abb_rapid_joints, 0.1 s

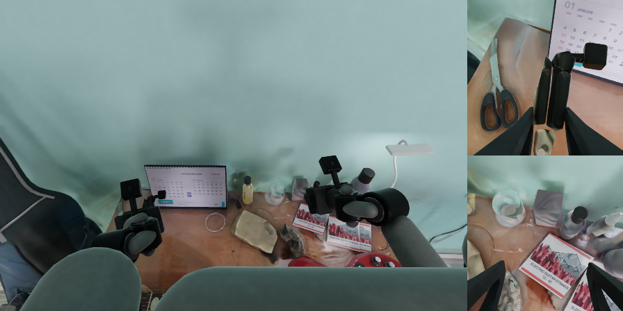R joints 24 35 -1 -140 34 62 15, 445 -183 152, 63 13 -77, 19 -98 0, 72. L joints 43 20 20 -146 34 56 19, 384 303 141, 67 20 -72, 30 -95 1, 28. Torso joints 616. Base. Camera 63 61 714, 69 0 -72, 0 -100 0
T_ROB_R: MoveAbsJ [24.4,35.0,-1.5,-140.1,34.3,61.5,14.6], vmax, fine, tool0;
T_ROB_R: g_MoveTo 72.2;
T_ROB_L: MoveAbsJ [43.1,20.0,19.9,-146.4,33.6,55.9,19.3], vmax, fine, tool0;
T_ROB_L: g_MoveTo 27.9;
Set_torso [616.4];
Set_base [0.0,0.0,0.0];

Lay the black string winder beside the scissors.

T_ROB_R: g_MoveTo 71.7;
T_ROB_L: MoveAbsJ [43.1,18.4,17.2,-141.3,26.7,51.7,16.7], vmax, fine, tool0;
T_ROB_L: g_MoveTo 21.6;
Set_base [-0.2,0.2,0.0];
